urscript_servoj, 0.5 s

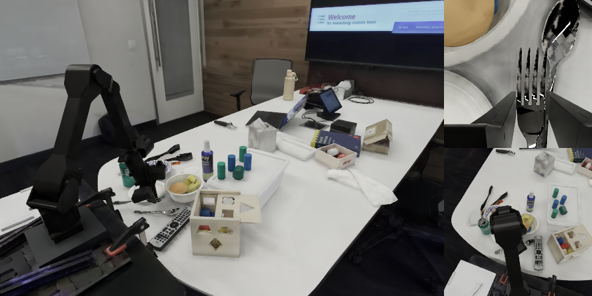R joints 30 128 51 -7 17 71, 300 120 51, 23 -20 -95, -66 -75 0, 21. Camera -63 -586 617, 64 63 -44, 70 -72 -1
servoj([0.5306, 2.2383, 0.8923, -0.1206, 0.2892, 1.2317])
rq_move(194)

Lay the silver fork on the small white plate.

servoj([0.6895, 2.1845, 1.1764, -0.4233, 0.2767, 1.1020])
rq_move(255)
